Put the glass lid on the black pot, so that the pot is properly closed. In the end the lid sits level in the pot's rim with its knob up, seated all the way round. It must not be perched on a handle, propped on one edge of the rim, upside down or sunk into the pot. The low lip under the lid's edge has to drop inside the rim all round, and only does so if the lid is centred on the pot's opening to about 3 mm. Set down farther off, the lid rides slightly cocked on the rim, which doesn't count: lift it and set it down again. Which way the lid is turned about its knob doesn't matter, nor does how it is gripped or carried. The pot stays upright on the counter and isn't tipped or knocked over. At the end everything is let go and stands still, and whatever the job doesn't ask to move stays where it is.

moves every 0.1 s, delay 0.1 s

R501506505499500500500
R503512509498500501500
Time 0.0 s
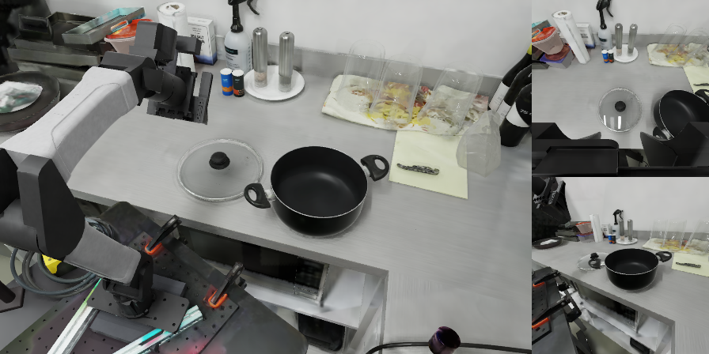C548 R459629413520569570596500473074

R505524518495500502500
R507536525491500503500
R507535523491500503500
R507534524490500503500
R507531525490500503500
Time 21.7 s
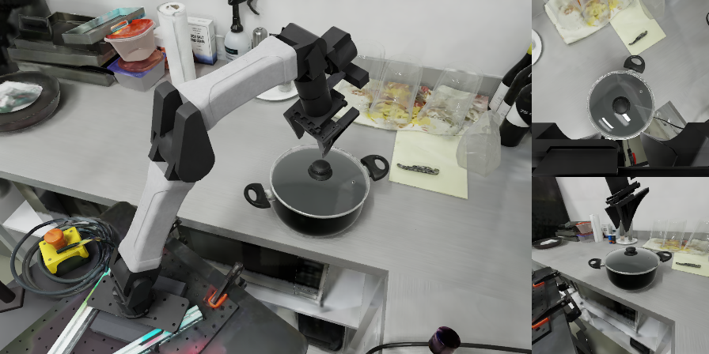C548 R526640401530592524561500421074

hold
hold
hold
hold
hold
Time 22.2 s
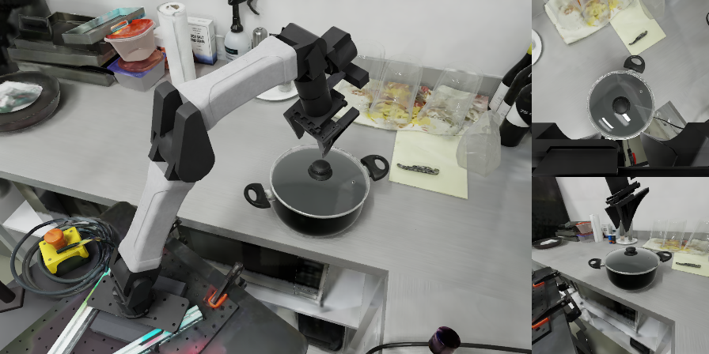C548 R526640401530592524561500421074

done
